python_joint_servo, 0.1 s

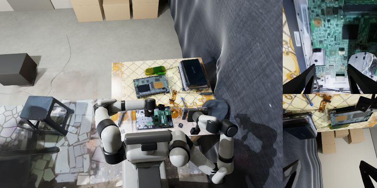R joints 49 55 126 -140 37 -81 -92, 205 -265 322, 75 8 -66, 0 99 11, 89. L joints -54 16 -77 -116 10 89 -42, 311 -46 50, -1 -1 -100, -100 0 1, 48. Camera -154 31 1146, 50 -3 -86, -6 -100 -1
right.servo_j([0.863, 0.954, 2.198, -2.451, 0.652, -1.407, -1.609])
right.gripper.move(0.089)
left.servo_j([-0.946, 0.275, -1.352, -2.031, 0.168, 1.554, -0.739])
left.gripper.move(0.048)

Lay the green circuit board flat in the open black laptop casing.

left.servo_j([-0.945, 0.265, -1.349, -2.022, 0.209, 1.558, -0.698])
left.gripper.move(0.005)
